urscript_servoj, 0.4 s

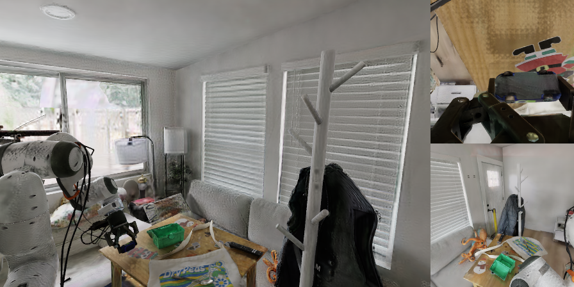R joints -16 -2 63 -133 -29 103 147, 345 194 28, 8 -64 -77, 100 8 4, 68. Camera -49 -738 623, 70 71 -13, 71 -70 2
servoj([-0.2801, -0.0326, 1.1005, -2.3287, -0.5044, 1.8017, 2.5705])
rq_move(57)

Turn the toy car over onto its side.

servoj([-0.2698, 0.1276, 1.1012, -2.2663, -0.5951, 1.7346, 2.6321])
rq_move(175)
